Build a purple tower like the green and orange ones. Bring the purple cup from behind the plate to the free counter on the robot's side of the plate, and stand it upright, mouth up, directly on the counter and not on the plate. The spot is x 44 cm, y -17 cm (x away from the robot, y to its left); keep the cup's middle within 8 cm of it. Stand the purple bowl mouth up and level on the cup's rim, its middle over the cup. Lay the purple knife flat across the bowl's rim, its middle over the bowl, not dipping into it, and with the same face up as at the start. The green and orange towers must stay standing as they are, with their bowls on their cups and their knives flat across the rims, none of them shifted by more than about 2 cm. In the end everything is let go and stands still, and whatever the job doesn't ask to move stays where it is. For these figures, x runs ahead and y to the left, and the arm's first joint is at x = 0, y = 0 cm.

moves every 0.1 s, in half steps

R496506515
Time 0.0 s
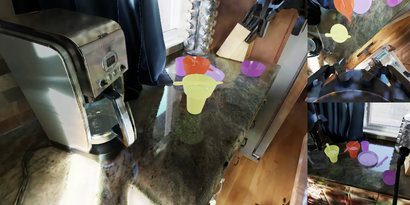C535 R574525365502600499599498512085

R488512529
R478524560
R467536588500498500500
R453552626
R442564655500494500500
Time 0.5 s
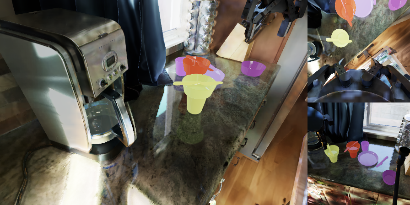C535 R570528375502600499599499513085

R432574679500494500500
R426582695500492500500
R423586705502492501500
R422590709502490501500
R422592712502490501500
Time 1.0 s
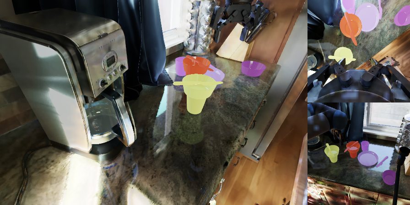C535 R559540403501600499599499517085

R421592714500490503500
R421592714499490502500
R421592714499492502500
R421594714500492500500
R421594714500492500500
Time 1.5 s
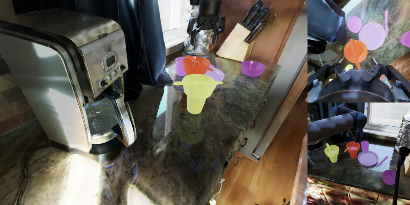C535 R547553435500600500598500522085

R427600700500492500500
R432604689500494500500
R445606655
R456608626
R472598586
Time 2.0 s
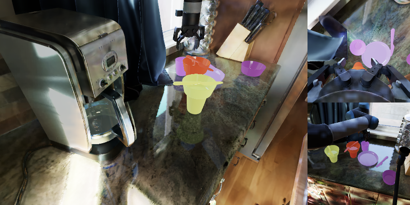C535 R537567461500600500597500525085

R482586555
R491562532
R496542517
R499526510
R500516506
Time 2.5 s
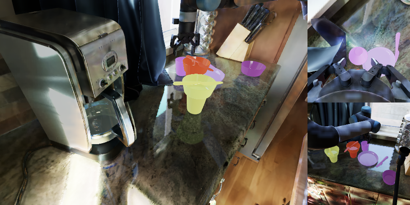C535 R535575466500600500597500525085

R500508503
R502504501
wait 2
R501496498
R500496497
R500496497
R500496497
R500496497
R500496497
R498496499
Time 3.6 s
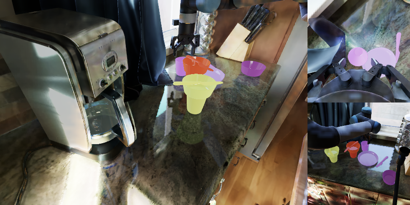C535 R536577467500600500597500525085

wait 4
R497510503
R496518505
R495530506
R495540506
R495544503
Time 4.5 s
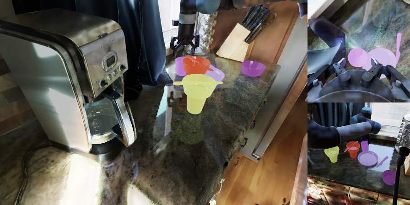C535 R535578468500600500597500525085

R496546502
R497542500
R498536499
R498530499
R498524499
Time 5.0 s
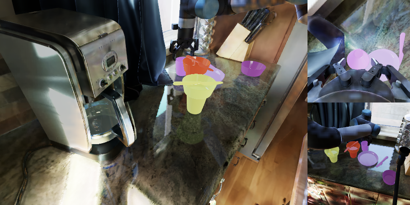C535 R535582468500600500597500525085

R498520499
R498518499
R498516499
R500514500
R500510500
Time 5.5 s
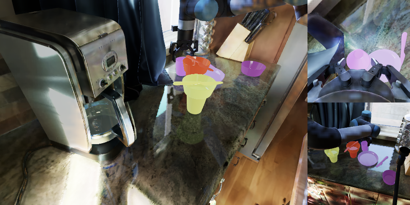C535 R535584468500600500597500525085

R500506500
hold
hold
hold
R500496500
R500496500
R500496500
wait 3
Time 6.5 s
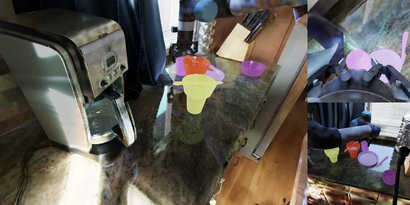C535 R535585468501600500597500525085

R500496500502498501460
R500496500502498501460
R500496500502498501460
hold
R500498500500500500460
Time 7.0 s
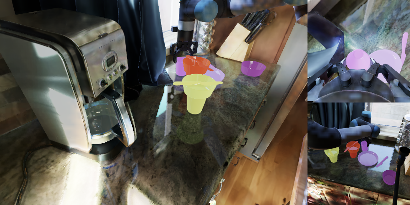C535 R535584468500600500597500526073

R502500501500500500460
R502486501500500500460
R502474501500500500460
R503446500
R506420500
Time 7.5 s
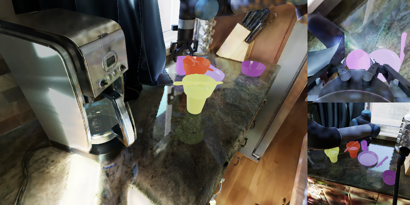C535 R535582467500600500597500526073

R524390497500498500490
R542368494500494500490
R585374486500490500490
R623388479500488500490
R656426467500486500490
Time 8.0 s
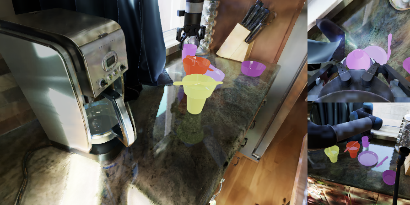C535 R543565466500600500596500529073

R680462458500484500490
R683492435500482500490
R683512417500480500490
R662524386500480500490
R642530361500480500490
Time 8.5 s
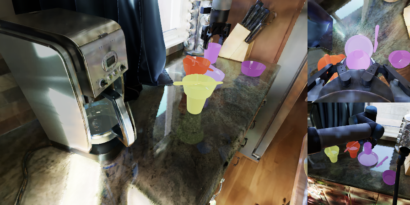C535 R569563455500600500592500539073

R609532335500482500490
R583534319500482500490
R560542315500484500490
R545550318500486500490
R533562344500490500490
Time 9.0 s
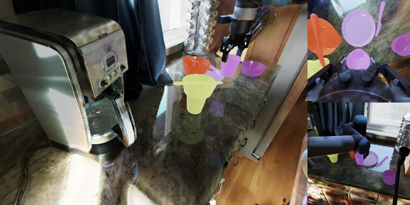C535 R581567432500600500589500546073

R525572369500492500490
R517570409
R512566439
R507548467
R504532483
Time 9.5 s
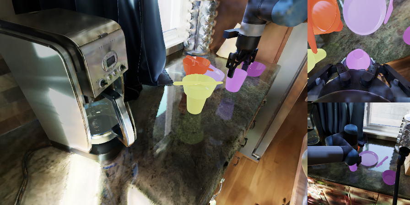C535 R584577416500600500587500550073

R502518491
R503510497
R501506498
hold
hold
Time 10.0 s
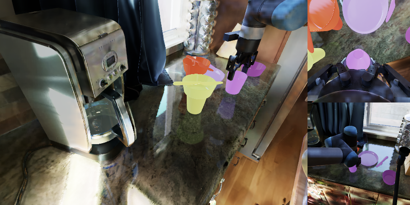C535 R584579415500600500587500550073

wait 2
R500510500
R500518500
R500526500
R500530500
R500526500
R500522500
